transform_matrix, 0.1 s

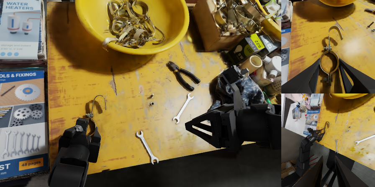R 467 -73 237, 26 55 -79, 25 -83 -50, 30. L 536 154 15, 73 -27 -63, -35 -94 0, 50. Camera 423 126 604, 32 -25 -92, -20 -96 19
right matrix: 0.931 0.250 0.265 0.467 0.067 -0.831 0.552 -0.073 0.358 -0.496 -0.791 0.237; gripper: 0.030
left matrix: 0.589 -0.350 0.728 0.536 -0.222 -0.937 -0.270 0.154 0.777 -0.002 -0.630 0.015; gripper: 0.050

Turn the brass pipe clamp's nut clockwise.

right matrix: 0.931 0.250 0.266 0.467 0.066 -0.832 0.550 -0.073 0.359 -0.495 -0.791 0.237
left matrix: 0.595 -0.350 0.724 0.536 -0.218 -0.937 -0.273 0.153 0.773 0.005 -0.634 0.014; gripper: 0.066
